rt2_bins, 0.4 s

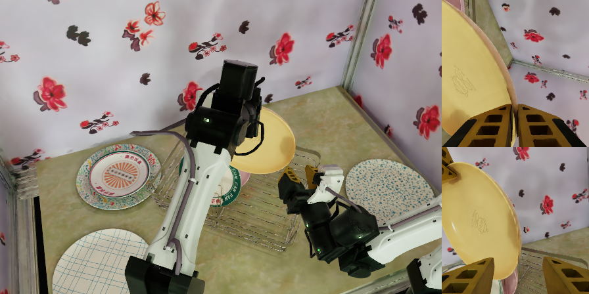R 264 -85 291, 98 -13 12, -10 -97 -23, 43. L 376 -16 405, 67 -54 -52, 45 -26 85, 4. Camera -196 262 964, 64 -24 -73, -35 -94 0

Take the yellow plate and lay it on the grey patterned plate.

0 128 128 128 128 129 128 140 128 128 128 128 128 128 255
